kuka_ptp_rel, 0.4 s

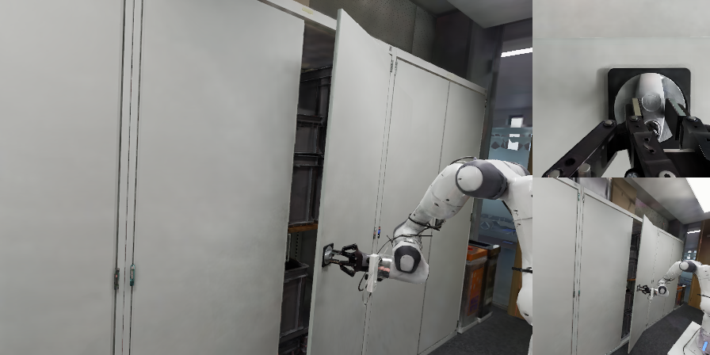R joints -13 22 0 -128 131 110 -67, 686 16 242, 84 55 0, 1 0 100, 28. Camera -141 988 650, 80 -59 -8, -58 -81 7

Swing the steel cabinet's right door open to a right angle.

PTP_REL {A1 -3.61, A2 -2.37, A3 -3.46, A4 -4.30, A5 -11.14, A6 -6.45, A7 1.93}
GRIP(0.2)
